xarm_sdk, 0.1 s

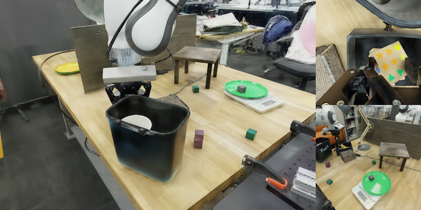R 547 284 79, 3 -2 -100, 50 86 0, 51. Camera 24 560 428, 70 -52 -50, -60 -80 -2
arm.set_servo_cartesian([547.0, 284.2, 78.9, 180.0, 2.1, 149.8])
arm.set_gripper_position(496)

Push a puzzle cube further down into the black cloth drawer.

arm.set_servo_cartesian([546.8, 284.3, 68.8, 179.8, 1.4, 149.6])
arm.set_gripper_position(102)
